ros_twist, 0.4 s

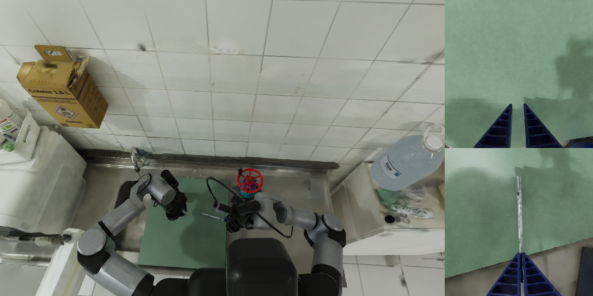R 296 46 82, 10 53 -84, 94 -33 -9, 6. L 339 235 56, -6 -15 -99, 92 -38 0, 16. Camera 58 50 1170, 48 0 -88, -2 -100 -1

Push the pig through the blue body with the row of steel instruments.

right_twist: {linear: {x: -0.055, y: -0.083, z: 0.039}, angular: {x: -0.05, y: 0.22, z: 0.04}}
right_gripper: {position: 0.000}
left_twist: {linear: {x: 0.000, y: 0.000, z: 0.000}, angular: {x: 0.00, y: 0.00, z: 0.00}}
left_gripper: {position: 0.017}
